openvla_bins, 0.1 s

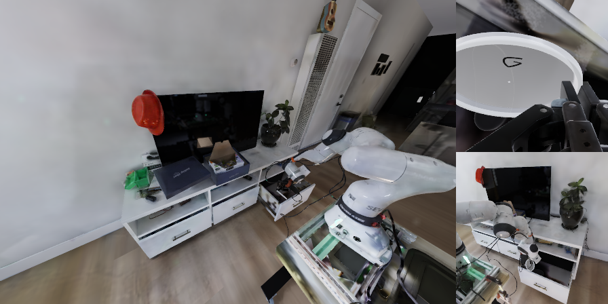R 481 364 1229, -49 68 55, -73 -66 17, 9. Camera 1242, 2 -84 -54

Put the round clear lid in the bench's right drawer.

127 137 131 127 128 128 0
